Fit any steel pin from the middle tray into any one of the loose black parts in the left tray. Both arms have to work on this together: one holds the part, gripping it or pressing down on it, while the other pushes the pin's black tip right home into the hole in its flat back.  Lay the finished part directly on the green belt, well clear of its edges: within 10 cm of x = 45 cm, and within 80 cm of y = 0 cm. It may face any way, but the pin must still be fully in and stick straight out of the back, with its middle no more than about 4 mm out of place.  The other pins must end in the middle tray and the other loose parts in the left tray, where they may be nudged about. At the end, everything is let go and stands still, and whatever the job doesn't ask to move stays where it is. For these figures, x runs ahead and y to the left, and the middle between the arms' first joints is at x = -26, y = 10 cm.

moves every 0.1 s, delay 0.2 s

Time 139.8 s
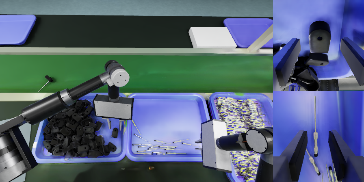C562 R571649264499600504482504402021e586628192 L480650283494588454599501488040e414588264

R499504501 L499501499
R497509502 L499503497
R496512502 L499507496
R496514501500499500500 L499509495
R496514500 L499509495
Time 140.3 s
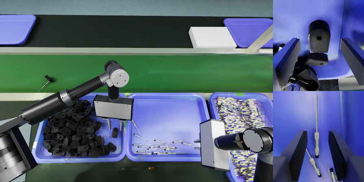C562 R570651264499600504482504402021e586628191 L480651282494588454599500488040e414588264

R496512500 L499508496
R497510500 L499507497
R497509500e505500497 L500506497
R498506500e507499499 L500504498
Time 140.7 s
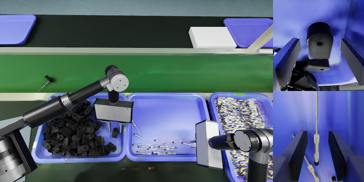C562 R568657265499600505483504402021e585628188 L480654280494588454599500488040e413590262

R499504500 L499503499
R500502500500499499479 L499502499500500500460
R500501500500499500479 L500501499500500500460
L500500500500500500475
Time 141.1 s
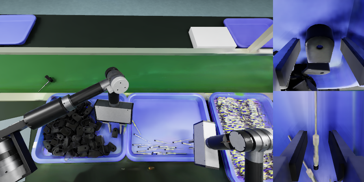C562 R567659265500600505483504402013e586628187 L480656280494588454599500488033e413591262

L500500500500500500475
L500500500500500500475
hold
hold
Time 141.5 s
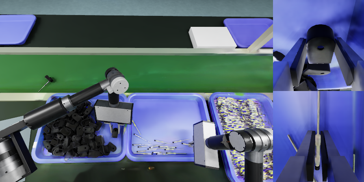C562 R567659265499600505483504401005e587628188 L480656280494588454599500488026e413591262

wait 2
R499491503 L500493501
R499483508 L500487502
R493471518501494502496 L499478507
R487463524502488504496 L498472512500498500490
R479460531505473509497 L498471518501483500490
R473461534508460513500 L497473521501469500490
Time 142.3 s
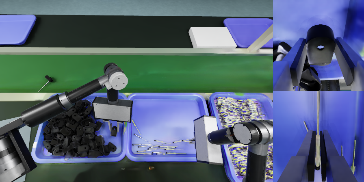C562 R566651269497600504490504401002e587628197 L479650281494588453599500488026e412590263

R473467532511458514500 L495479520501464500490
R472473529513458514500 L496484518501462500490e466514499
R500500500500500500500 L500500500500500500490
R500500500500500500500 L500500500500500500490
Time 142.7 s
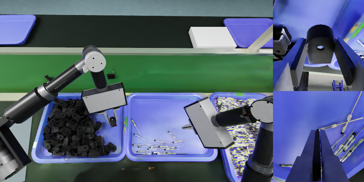C562 R553636282474596509544520413000e589625213 L479639289515589457594501534026e406592264

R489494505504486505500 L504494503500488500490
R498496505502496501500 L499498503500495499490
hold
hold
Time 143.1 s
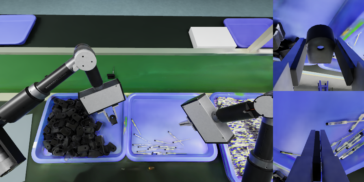C562 R551634284470595509551524417000e591624215 L479638290518589459591500541026e401593264

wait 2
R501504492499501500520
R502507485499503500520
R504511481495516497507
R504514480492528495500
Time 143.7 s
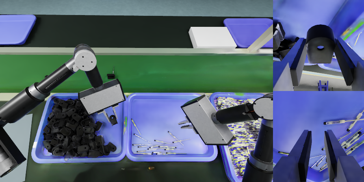C562 R552635281470595509550523417016e590625213 L479638290518589459591500541026e401593264

R501512483491537494500
R500511487490543493500
R497510492491542493500
R497509494492541493500
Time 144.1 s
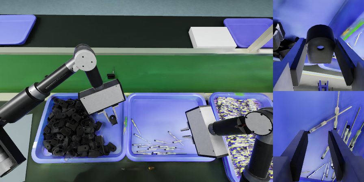C562 R554640275481598508515511402020e585627206 L479638290518589459591500541026e401593264

R497508496495536493500
R496508497496530494500
R497508499497525495500
R497508500498521496500
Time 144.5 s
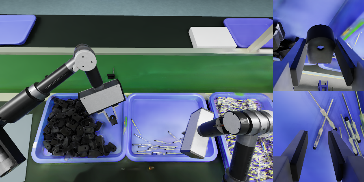C562 R554644272498600504451502413020e570627204 L479638290518589459591500541026e401593264

R496509500498512497500
R496510501499505499500
R498506501
R500502500
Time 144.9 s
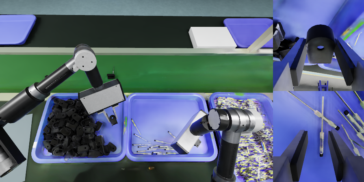C562 R553648272504600500430503428020e563627203 L479638290518589459591500541026e401593264

hold
hold
R499504500
R497508501
R497511501
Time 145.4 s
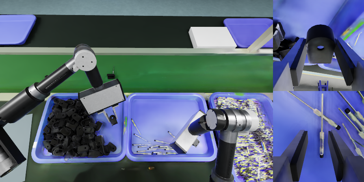C562 R553650273504600500430503429020e563627202 L479638290518589459591500541026e401593264

R497513502
R497512502
R497511501500499500500
R498509501
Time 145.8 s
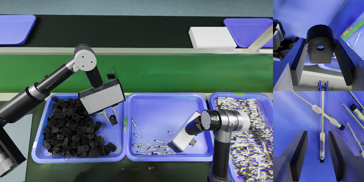C562 R552654274504600500430503429020e562627200 L479638290518589459591500541026e401593264

R499507501
R499505501
R499504500
R499502500500500500480
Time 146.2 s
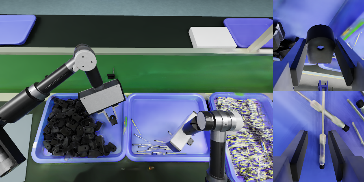C562 R551658274504600500430503429020e562627199 L479638290518589459591500541026e401593264

R500501500500500500480
hold
hold
hold
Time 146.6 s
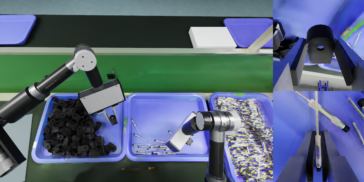C562 R551658274504600500430503429005e562627198 L479638290518589459591500541026e401593264

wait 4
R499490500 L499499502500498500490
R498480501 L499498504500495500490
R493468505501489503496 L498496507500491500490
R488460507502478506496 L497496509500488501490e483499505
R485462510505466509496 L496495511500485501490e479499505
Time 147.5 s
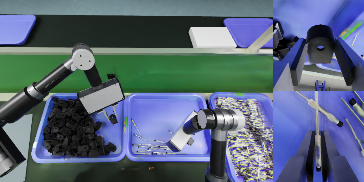C562 R550653274503600500432502426005e562627202 L479637291521589459589500546026e400593264

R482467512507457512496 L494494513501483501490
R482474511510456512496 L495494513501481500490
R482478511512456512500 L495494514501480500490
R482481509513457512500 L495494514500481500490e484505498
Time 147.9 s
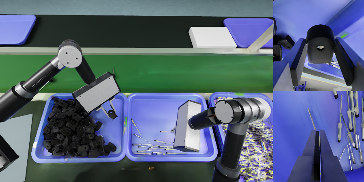C562 R542638278486599505481502402000e567626212 L478634296529590466575501566026e394594265

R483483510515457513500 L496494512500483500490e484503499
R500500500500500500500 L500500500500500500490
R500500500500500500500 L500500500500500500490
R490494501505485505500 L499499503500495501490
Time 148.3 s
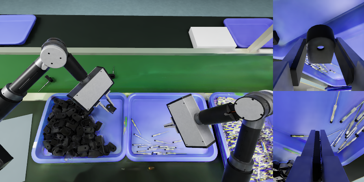C562 R535631281467594508532519407000e575625216 L476632301536590474558500581026e389596263

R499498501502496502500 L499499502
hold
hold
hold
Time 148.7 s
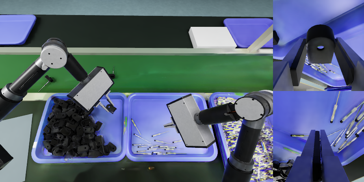C562 R534631281464593508538523410000e575625216 L476632301536590475556501583026e389596263

hold
R503508499500500499520
R506516497499501498520
R507525495497507488507
R507531495495512479500
R500527496496509479500
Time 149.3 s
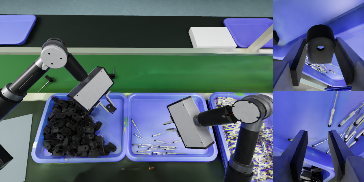C562 R536635280469595509535520409020e576626214 L476632301536590475556501583026e389596263

R497522497496507481500
R496516498498503489500
R495512499499500496500
R498507499
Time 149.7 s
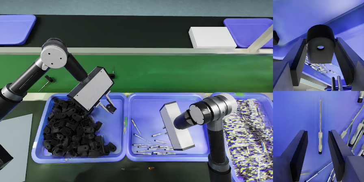C562 R536646279498600505526505404020e574626215 L476632301536590475556501583026e389596263

R499502499
hold
hold
R499505500
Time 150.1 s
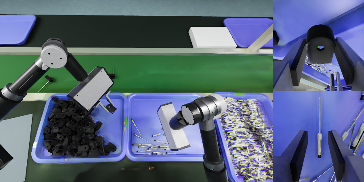C562 R536649279500600504527504404020e574626215 L476632301536590475556501583026e389596263

R497509500
R496513499
R496514498
R496514498
R496513498
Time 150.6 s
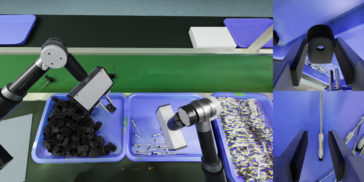C562 R535653279500600504527504404020e574626213 L476632301536590475556501583026e389596263

R497510498
R498508499
R498506499
R499505499
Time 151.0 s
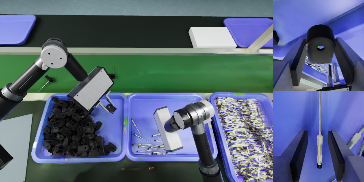C562 R533658278500600504527504404020e574627210 L476632301536590475556501583026e389596263

R500502500
hold
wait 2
R499501500500499500480
R499501500500499500480
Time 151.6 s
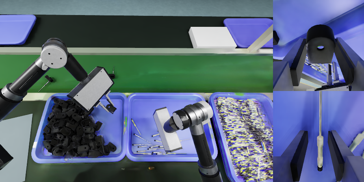C562 R533658278500600505526504404019e573627209 L476632301536590475556501583026e389596263

hold
R502501500
hold
hold
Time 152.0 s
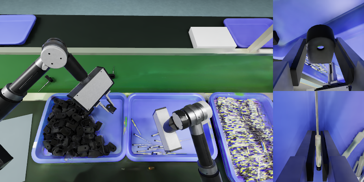C562 R533658278500600504526504404005e573627209 L476632301536590475556501583026e389596263

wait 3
R500495500
R500491500
R498487501
R497484501
R496485502
R496488503
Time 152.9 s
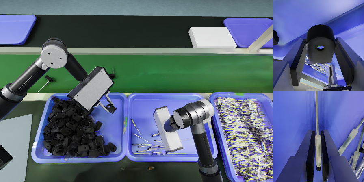C562 R533655278501600504527503404005e573627211 L476632301536590475556501583026e389596263

R498494502
hold
hold
hold
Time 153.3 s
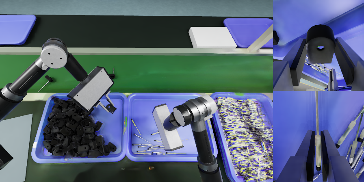C562 R531651278500600504527504404005e571626214 L476632301536590475556501583026e388596263

R499493501 L500500501500499500490
R499485501 L499500501500498500490
R495476503501493503496 L499499502500497500490
R492471505501485506496 L499498503500496500490
R490473507502476509496 L498498504500495500490e491498502
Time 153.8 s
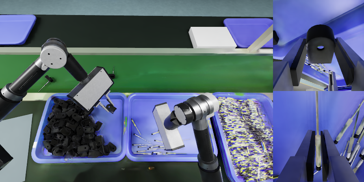C562 R531647278499600504529504404005e570625217 L476632301536590475555501583026e388596263

R489476508502470511496 L498499504500494500490e489498502
R490480508504469512496 L497499505500494500490
R489482509506468514496 L498497505500494500490
R489484508508468515496 L499498504500494500490
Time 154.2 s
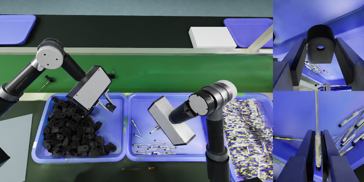C562 R526636281483598503562513423005e573623224 L476632303538590478549501587026e386596264

R489486508509469515496 L499498504501494500490
R489488508511470515496 L498498504501494500490
R488488508513470516496 L498498504500495500490
R487489508515472517496 L498499504500495500490e494499501
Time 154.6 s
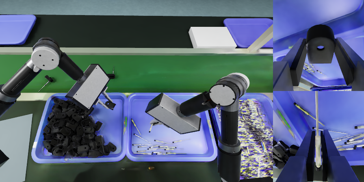C562 R520629284460591502585538464005e580622226 L475630304540590482542500591026e385597263

R487490508516474518496e508503490 L499498504500495500490e493499501
R487490508519476518496e506504487 L498499503500496500490
R485490508521477519496 L499499503500497500490
R485492508522480518496 L499499503500497500490
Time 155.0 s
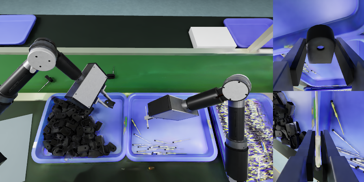C562 R513623288436577501576563513005e585622224 L475630306541590484535500594026e383597263

R484492509524483519496 L499499502500497500490
R482492509527485519496 L499499502
R482493509527488518496 L499499502500498500490
R480493509529492518496
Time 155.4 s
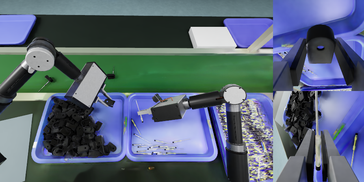C562 R506619292416555504546567558005e587625216 L474629307541590486532500595026e383597263

R478493510530495518496
R476494510530499515496
R474494512530502514496
R471495512527505512496e462503475
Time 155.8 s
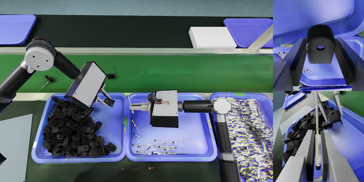C562 R497615297405527513524541588005e581627206 L474629307541590486531500595026e383597263

R469496513524507509496e459500477 Le495498502
R469497511517506506496 Le495498502
R470499511511505504496
R473501509506502502496
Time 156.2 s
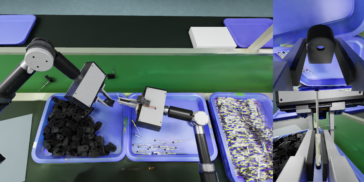C562 R486613303404505527527507596005e568628197 L474629307542590486530500595026e382597263

R477502507
R484501505
R488501503
R494500502
